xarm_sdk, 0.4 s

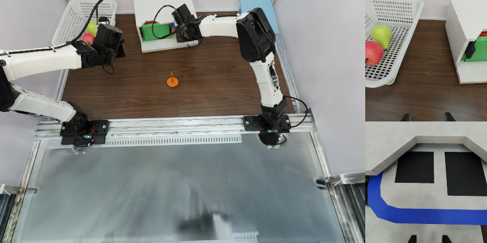R 469 -51 79, 70 12 -70, 17 -99 0, 22. L 317 255 171, 85 12 -51, 13 -99 -2, 30. Camera -291 -23 746, 39 -1 -92, -3 -100 0
right.set_servo_cartesian([469.3, -50.7, 78.7, -180.0, -45.7, 9.9])
right.set_gripper_position(207)
left.set_servo_cartesian([317.1, 255.1, 171.1, -178.1, -59.3, 6.0])
left.set_gripper_position(286)

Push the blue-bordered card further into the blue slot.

right.set_servo_cartesian([469.4, -54.7, 76.9, -180.8, -45.0, 9.5])
right.set_gripper_position(197)
left.set_servo_cartesian([317.2, 255.3, 171.1, -178.1, -59.3, 6.0])
left.set_gripper_position(289)
